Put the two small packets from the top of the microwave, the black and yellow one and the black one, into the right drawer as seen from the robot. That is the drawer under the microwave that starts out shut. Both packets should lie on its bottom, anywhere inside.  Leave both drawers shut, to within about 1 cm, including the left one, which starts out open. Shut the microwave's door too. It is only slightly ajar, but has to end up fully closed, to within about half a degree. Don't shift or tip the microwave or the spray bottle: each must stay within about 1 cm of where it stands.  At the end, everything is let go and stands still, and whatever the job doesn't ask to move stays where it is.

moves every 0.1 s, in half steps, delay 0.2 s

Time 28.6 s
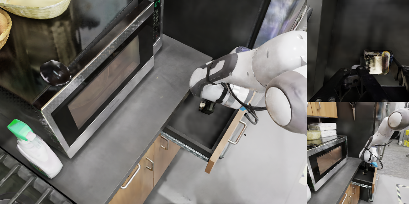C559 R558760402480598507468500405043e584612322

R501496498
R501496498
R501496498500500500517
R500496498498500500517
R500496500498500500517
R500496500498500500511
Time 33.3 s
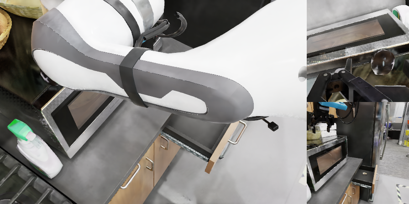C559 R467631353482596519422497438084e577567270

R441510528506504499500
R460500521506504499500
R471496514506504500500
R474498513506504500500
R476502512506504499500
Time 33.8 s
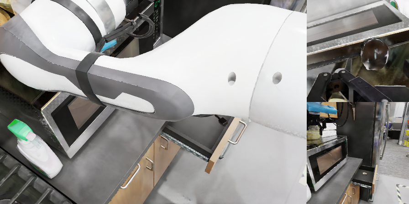C559 R455636356483597519421498439084e566575276

R478504510
R481504507
R489502505
R497498503
R502496501
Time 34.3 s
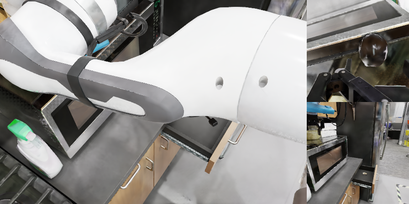C559 R452636357484596522420500440084e563577276

R504496499
R504498499
R506500499
R506500499
R506500499
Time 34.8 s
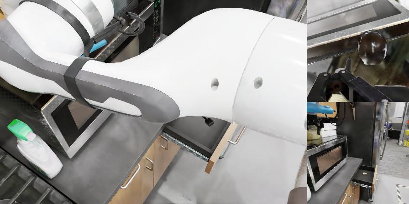C559 R451636358484596522420501440084e562578277

R506500499
R504500499
R504500499
R500518502
R498536507
R492554510
R486568516
R480566520
R478562520
R478550518501498506500
R479540516501498506500
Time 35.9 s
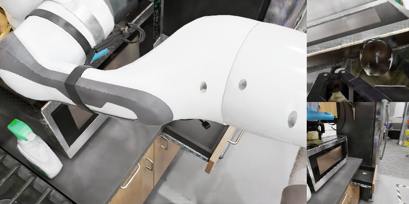C559 R452645359486597521420502441084e561579278

R481526513501498506500
R484516508501498506500
R483508506502498508500
R485504506502498508500
R485504506501498506460
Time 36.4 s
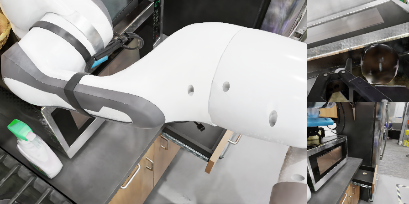C559 R451650360487597521420502441084e560581279

R487506505501498506460
R488506503501498504460
R492506502499498504460
R498500499499498502460
R500504498498500500460
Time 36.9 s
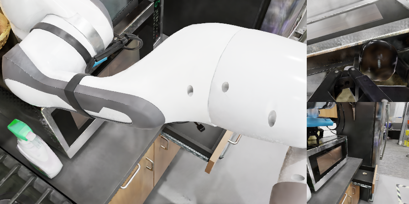C559 R449650361484596523420501440059e560581279

R500504498498500500460
R500504498498500500460
R500504498
R500504498
R500504498
R500504498
R508478498
R515450496
R522432496
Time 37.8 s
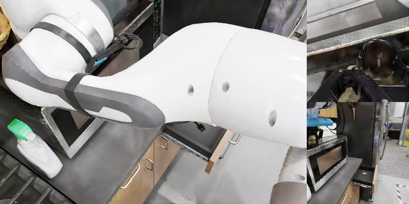C559 R449650361484596523420500441054e560581279

R525418494
R522434490
R516454490
R510474491
R508486492
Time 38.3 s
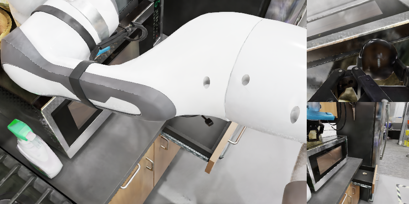C559 R451641361482596523419499441054e562579278

R507488494
R507488494
R505486495
R503488497
R501492498
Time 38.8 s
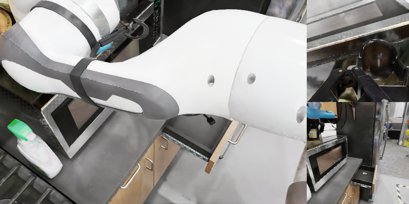C559 R452640361483596522419500441054e563578278

hold
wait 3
R527500493
R553498488
R602496478
R639492470
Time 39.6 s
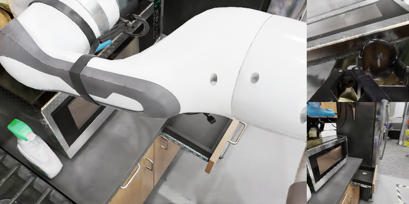C559 R453639360484596522420500440054e564577277

R666508472502496501490
R683526473503492503490
R678564487503484503490
R665594499503478503490
R648620512503474503490
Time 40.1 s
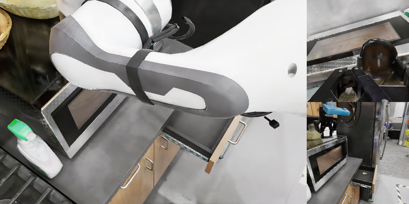C559 R476639358485597520421501439054e579567271

R631632520501474504490
R620634527500472502490
R614630533503472503490
R611626538503472503490
R607624540505472503490
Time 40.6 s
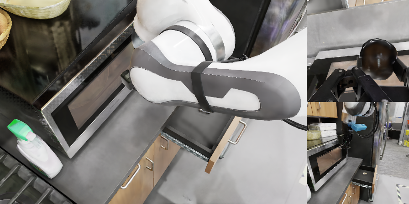C559 R503661362484597515432500427054e590562268

R607626545504472501490
R606628549504472501490
R604630552506472500490
R607632555506474499490
R607632555506474499490
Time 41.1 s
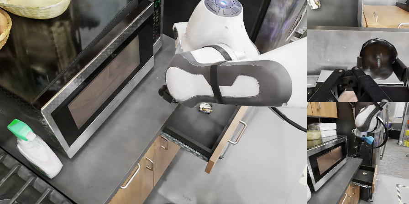C559 R522682367481598510445498416054e591563272

R605634556506474499490
R593640555506474499490
R582648553507476496490
R557660551507482496490
R533672549508488498490
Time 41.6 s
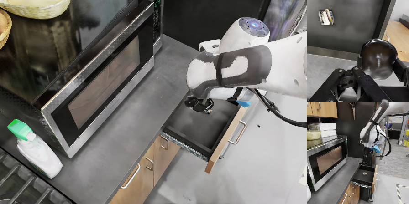C559 R545709375479598505462497407054e586571287

R510678545506492499490
R494682541506496499490
R488662540506500499490
R487640538508500500490
R491608535508502500490
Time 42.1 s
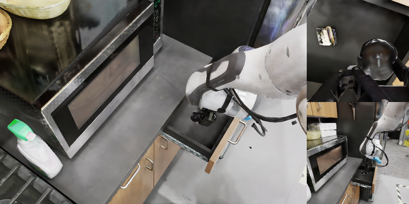C559 R550738378480598503469497405054e581586304

R496582534508502500490
R500564531508502500490
R503554528508502500490
R504538524508502500490
R505526521506502500490
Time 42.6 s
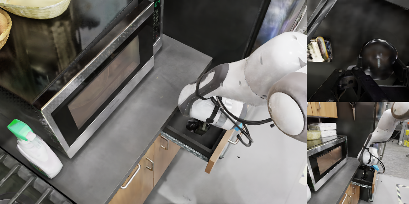C559 R549756380480598503470497405054e579600315

R505514519506502499490
R504508517506502499490
R504506515506502499490
R505506513506502499490
R507508511506502499490
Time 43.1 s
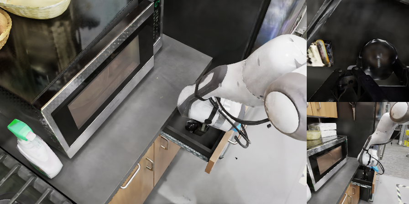C559 R548759381479598504470497405054e579604317

R504506507
R503504503
hold
hold
hold
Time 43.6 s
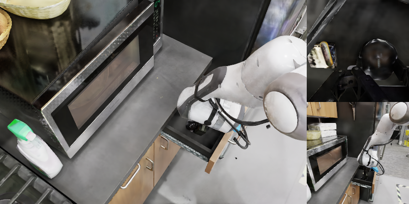C559 R549760382480598506469500405054e579605317

hold
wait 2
R500498500500500500517
R500498500500500500517
R500498500500500500517
R500498500500500500511
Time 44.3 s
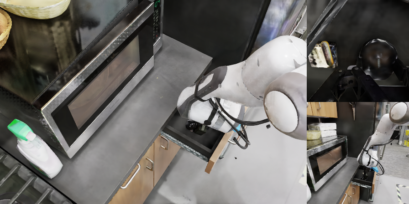C559 R549760382480598507469500405057e579605318

hold
hold
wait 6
R501470498
R505440497
R508390492
